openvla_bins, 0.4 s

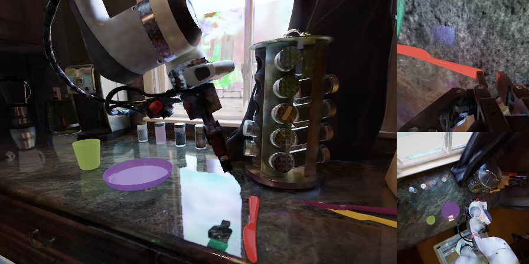R 59 69 448, 37 92 9, 1 -10 100, 16. Camera 252, -3 -97 -23

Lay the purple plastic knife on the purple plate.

157 131 106 139 141 125 47
